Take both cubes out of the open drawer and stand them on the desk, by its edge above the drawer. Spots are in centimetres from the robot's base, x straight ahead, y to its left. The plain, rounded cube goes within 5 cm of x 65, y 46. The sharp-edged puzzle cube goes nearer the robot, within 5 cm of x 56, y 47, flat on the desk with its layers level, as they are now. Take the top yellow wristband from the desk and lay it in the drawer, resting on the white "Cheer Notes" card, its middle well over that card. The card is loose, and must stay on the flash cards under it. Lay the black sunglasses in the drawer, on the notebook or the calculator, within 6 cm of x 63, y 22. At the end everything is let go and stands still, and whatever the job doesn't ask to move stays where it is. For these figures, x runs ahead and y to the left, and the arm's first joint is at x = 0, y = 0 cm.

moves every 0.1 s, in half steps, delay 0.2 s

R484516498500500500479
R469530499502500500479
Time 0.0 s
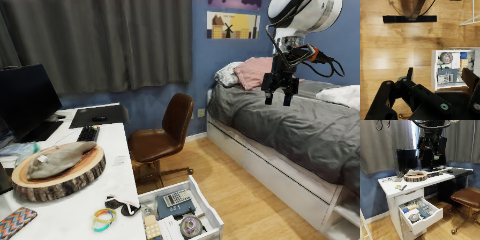C524 R582556395489596474408480465088e609456298

R449550499502500500481
R434562502504502501492
R428570500
R428570502504504501500
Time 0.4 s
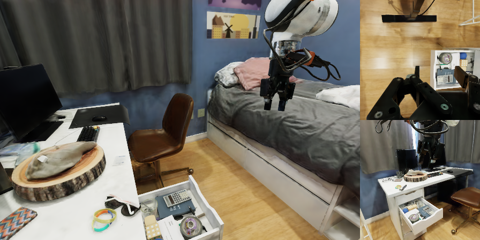C524 R578559394489596474409480464067e608456299

R428570502505504503500
R430568503505504503500
R430568503505504503500
R430568501504504501500
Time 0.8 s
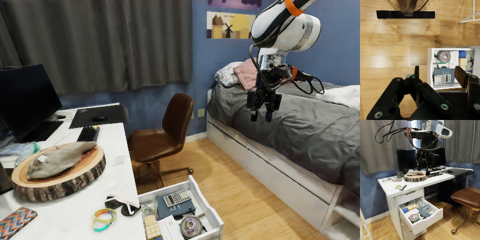C524 R568570394488596475409480464068e605456304

R430568503504504501500
R430568503504504501500
R430568503504504501500
R430568503504504501500
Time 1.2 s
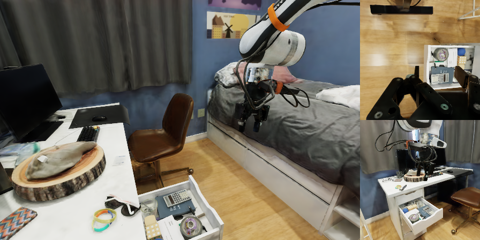C524 R558580393487596477409479463068e601457309

R430568503505506503500
R430568503505506503500
R430570503504504501500
R430570503504504501500
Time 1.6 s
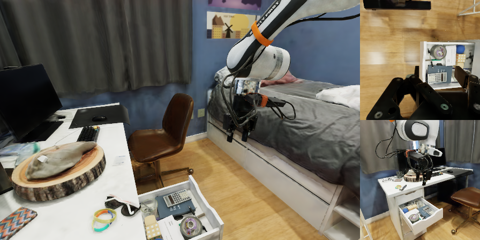C524 R548589393486597478409479464068e596458315

R427570504
R426568508503504503500
R426568510503504503500
R424568511503504503500
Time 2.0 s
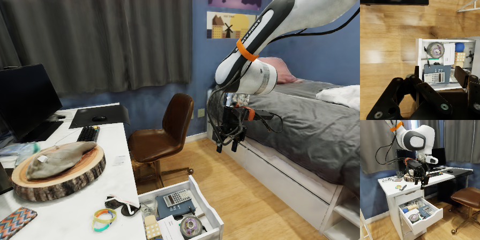C524 R539599392486597480409479463068e590461322

R424568511504504501500
R422568511504504501500
R422570511503504503500
R422570511505506503500
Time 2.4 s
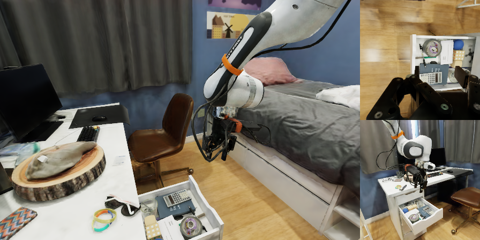C524 R529609391485597481409479463068e583465328

R422572511505506503500
R422572511503506503500
R422572511503504503500
R419570513503504503500
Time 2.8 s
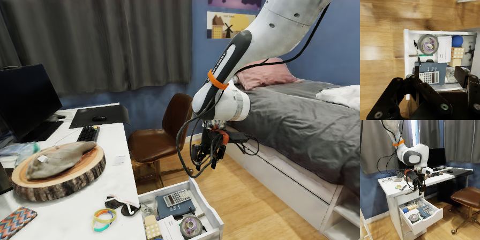C524 R519619391484597483409479463068e576470335

R419572513503504503500
R420572511503504503500
R420574511503506503500
R420574511503506503500
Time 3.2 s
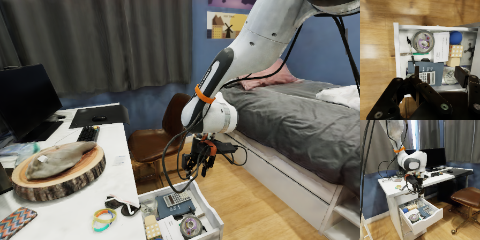C524 R509629391484597484410479463067e568478340

R420574511505506503500
R418574510505504503500
R418574510505504503500
R418574510503504503500
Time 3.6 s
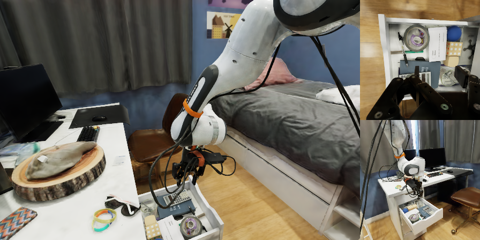C524 R500638390483598486409479463067e561486344

R418574510503506503500
R420574511505506503500
R420576511505506503500
R420576511505504503500
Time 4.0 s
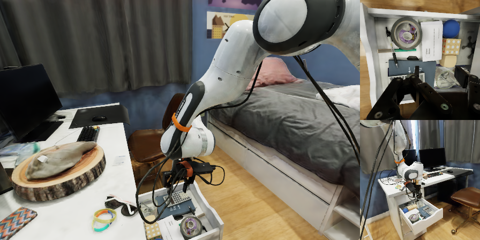C524 R489648390482598487409479463067e553496346

R419576513505504503500
R421576515505504503500
R441558515505504503500
R447554517506504501500
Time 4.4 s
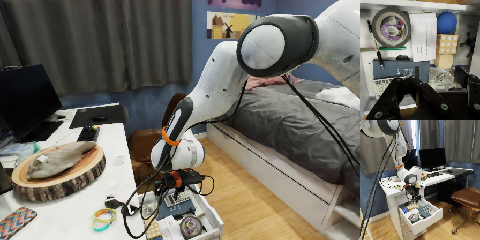C524 R479658389481597488409478464067e547506347

R451550518506502501500
R453546516506502501500
R464536516
R470532514
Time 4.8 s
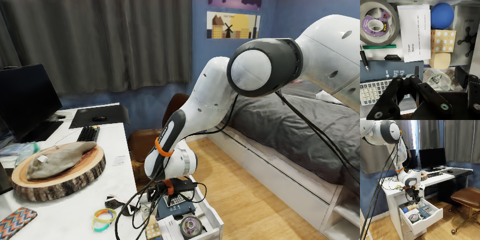C524 R472665389480597489410477464067e543515347

R472528514
R474526515
R477524513
R479524510
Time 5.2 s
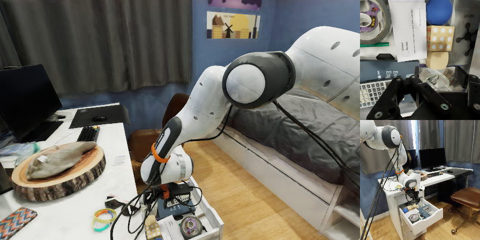C524 R468669389479597490410476464067e541520347

R482522508
R484522509
R486520509
R490516508
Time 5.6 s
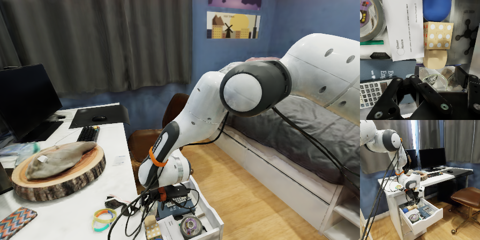C524 R465671390478597490410476464067e540524347

R494512507
R497508505
R499506506
R499504504
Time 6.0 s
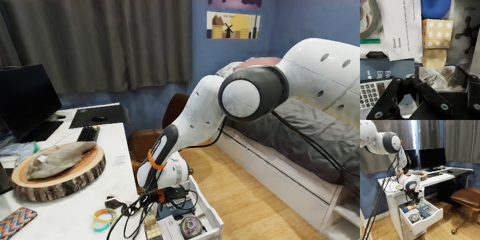C524 R463673390478597491410476464067e539526346

hold
hold
hold
hold
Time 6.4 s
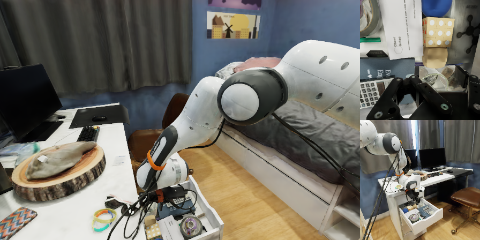C524 R463674391479597491409478464067e539527346

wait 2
R494514499
R488528499
R482542500
R478548499
R479542501
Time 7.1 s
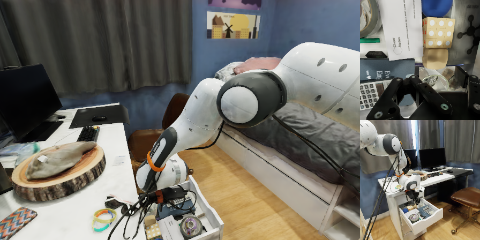C524 R463675390480597491409478464067e538529346

R481538502
R485530505
R487526505
R488518506
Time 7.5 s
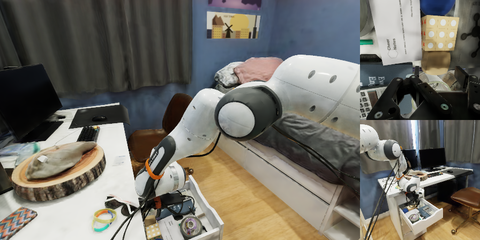C524 R461681390480598491409478464067e537535345

R491516504
R491516502
R494518501
R494520501
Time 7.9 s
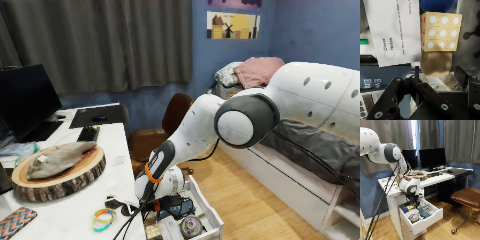C524 R459684390480598491409478464067e537539345

R494516501
R495512503
R495506503
R497502503
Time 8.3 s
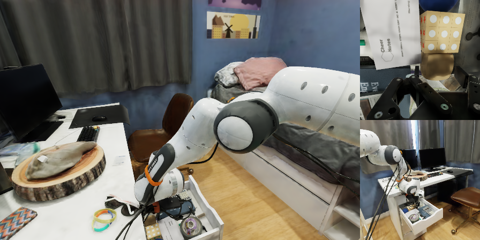C524 R459687390480598491409478464067e537542344

R497500503
hold
hold
R500502500502502500460
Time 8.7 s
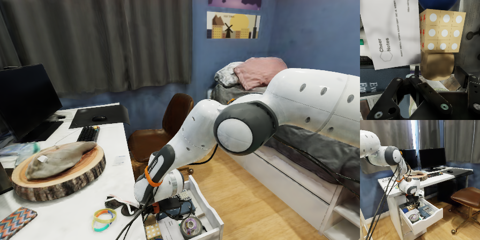C524 R459687390480597491409478464067e537543344

R500502500502502500460
R500502500502500500460
R500500500502500500460
R500500500502500502460
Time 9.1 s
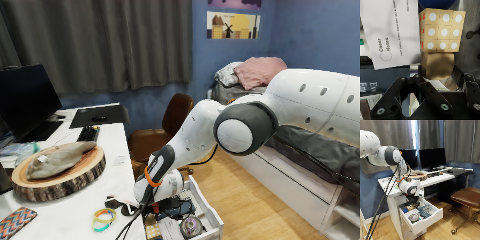C524 R458687390480598491409478465057e537543344

R500500500502500502460
hold
hold
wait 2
R500488500
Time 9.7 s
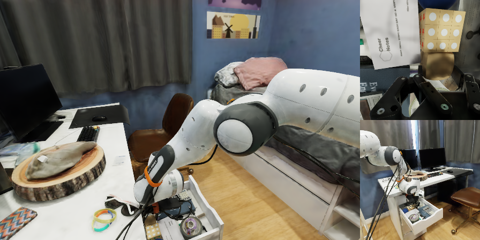C524 R458687390480598491409478464057e537543344

R498476500499500504490
R500458500496500509490
R502438500493500515490
R505420503489500520490
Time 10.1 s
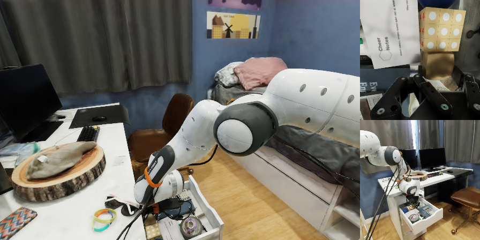C524 R458687390479597492409478464057e537542344

R509406504489500522490
R519394506490498516490
R529390500492498508490
R526412494493496505490
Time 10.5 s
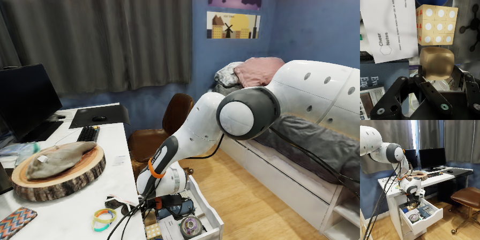C524 R458681392471595491411470466057e540537349

R520434486495496503490
R513458480496496501490
R511472480
R506480483
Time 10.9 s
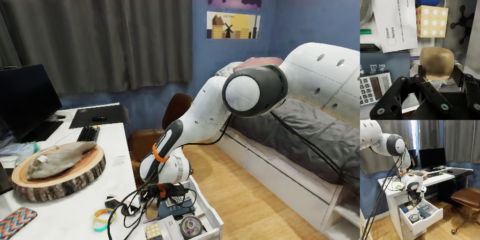C524 R460671394469594490412467466057e544528352

R505480487
R502478492
R501482496
R502488500
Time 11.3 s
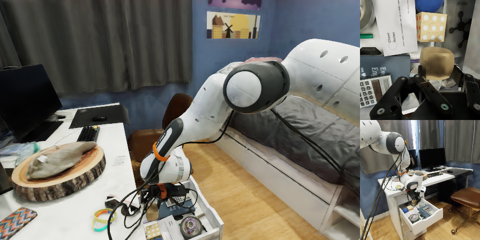C524 R461670392469594489412467466057e544526352

R502496500
hold
R500504498
R498504500
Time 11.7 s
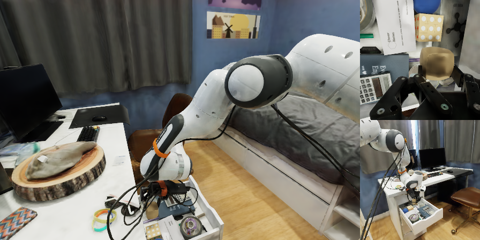C524 R462668392468594488413466465057e545523352

R496504499
R496504501
R496504501
R498504502
R498504502
R498504502
R499482504
R501462506
R504436511
R508412512
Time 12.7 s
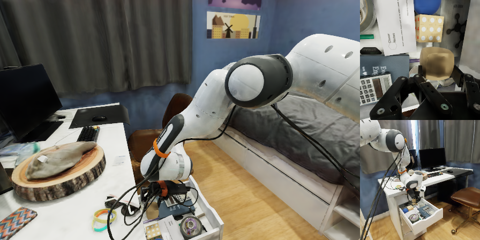C524 R462668392468594488413466465057e545523352

R516398510
R523392505
R526394502497502493490
R529396500498502491490
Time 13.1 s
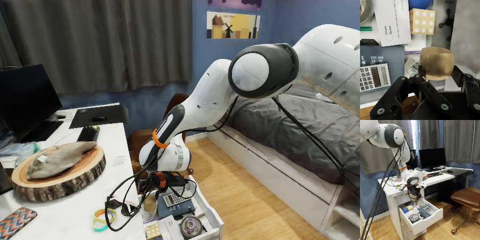C524 R460658395466593488413465465057e547517352

R527398500501502488490
R524400501503504486490
R520402500504504484490
R518402500504502484490
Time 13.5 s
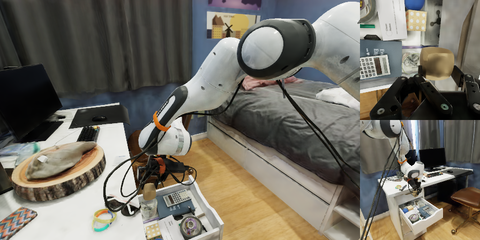C524 R460643397467594487413465465057e549506349

R512404501506502483490
R509404504506502483490
R497410505505504485490
R485414505505504485490
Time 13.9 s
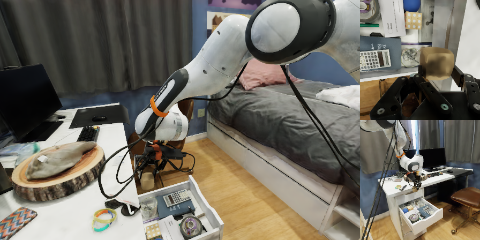C524 R459630398471595488412469464057e550498344

R464428506505504487490
R447440507505502489490
R433460507504502491490
R422478509504504491490
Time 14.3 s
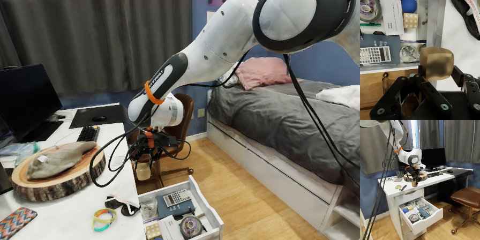C524 R455617397475596489411473464057e550493340

R415500512506504493490
R409516514506504493490
R413532515506504493490
R420538517506504493490
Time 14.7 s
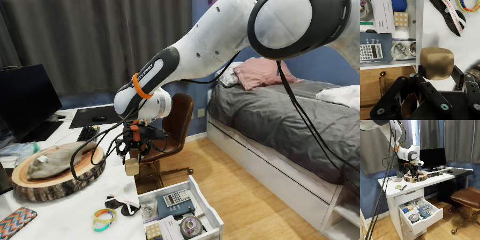C524 R444611396477597489410474464057e546497338

R434538520505504495490
R452540520507504495490
R467540521507502495490
R477536519505502495490
